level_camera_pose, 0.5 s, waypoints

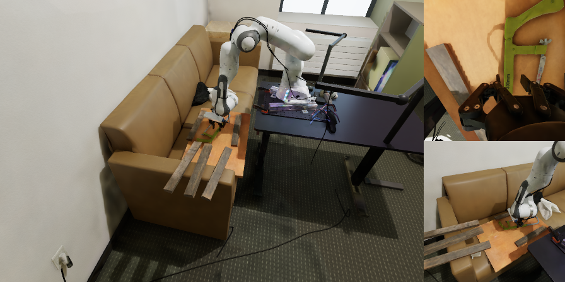R 39 1108 1324, -2 100 -1, -88 -2 47, 51. Camera 1197, 0 68 73, 100 0 0
R510777581498600499412498547051

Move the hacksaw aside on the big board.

R509784581498600499412498547051
